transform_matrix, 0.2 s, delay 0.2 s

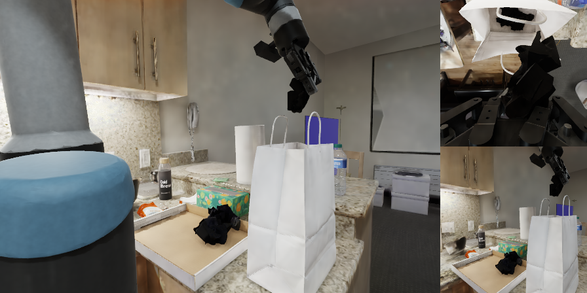R 477 -59 481, -2 -38 -93, 100 -4 0, 0. Camera -49 -235 386, 75 66 -8, 66 -75 -2
matrix: 0.035 0.999 -0.016 0.477 0.925 -0.038 -0.378 -0.059 -0.378 -0.002 -0.926 0.481; gripper: 0.000

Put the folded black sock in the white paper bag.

matrix: 0.034 0.999 -0.021 0.477 0.925 -0.039 -0.378 -0.034 -0.378 -0.006 -0.926 0.445
